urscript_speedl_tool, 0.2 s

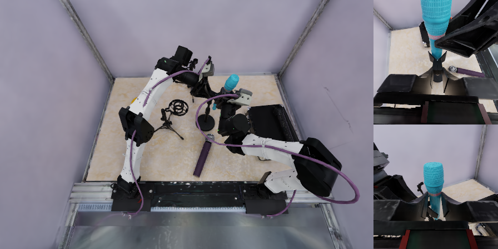R 150 553 467, 19 -22 96, 95 29 -13, 34. L 80 595 488, 88 43 -18, -19 -1 -98, 26. Camera 862, -3 87 49, 100 4 0

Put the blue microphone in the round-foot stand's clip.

speedl(in_tool([0.000, 0.000, 0.000, 0.00, 0.00, 0.00]), a=5) # right
rq_move(255) # right
speedl(in_tool([0.000, 0.000, 0.000, 0.00, 0.00, 0.00]), a=5) # left
rq_move(255) # left
